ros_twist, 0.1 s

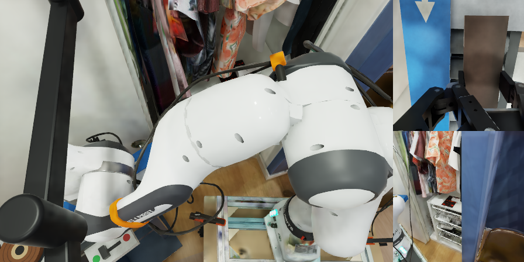R 595 -8 197, 3 2 -100, -63 78 0, 45. Camera 322 146 968, 1 -45 -89, -100 -2 0

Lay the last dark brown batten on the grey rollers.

twist: {linear: {x: 0.056, y: 0.033, z: -0.032}, angular: {x: 0.00, y: 0.00, z: 0.00}}
gripper: {position: 0.005}
